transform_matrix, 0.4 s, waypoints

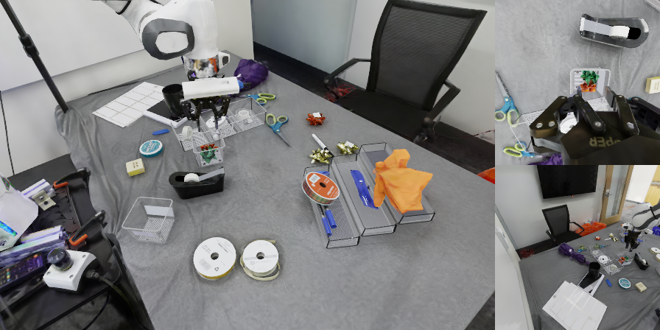R 561 -82 144, -8 4 -100, -92 38 9, 47. Camera 271 -752 633, 39 63 -67, 81 -58 -7
matrix: -0.377 -0.923 -0.081 0.561 -0.926 0.376 0.035 -0.082 -0.002 0.089 -0.996 0.144; gripper: 0.047

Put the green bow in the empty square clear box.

matrix: -0.374 -0.924 -0.081 0.553 -0.927 0.372 0.038 -0.076 -0.005 0.089 -0.996 0.084; gripper: 0.048
